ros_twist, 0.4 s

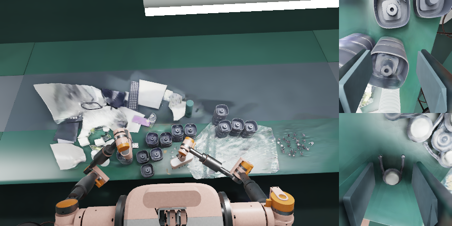R 315 -61 13, -1 0 -100, 40 -92 0, 33. L 363 244 215, -1 0 -100, -99 -11 1, 39. Camera 1 -5 1401, 45 1 -89, -3 -100 -2

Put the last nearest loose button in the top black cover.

right_twist: {linear: {x: -0.001, y: 0.004, z: 0.024}, angular: {x: 0.00, y: 0.00, z: 0.01}}
right_gripper: {position: 0.005}
left_twist: {linear: {x: 0.000, y: 0.000, z: 0.000}, angular: {x: 0.00, y: 0.00, z: 0.00}}
left_gripper: {position: 0.038}
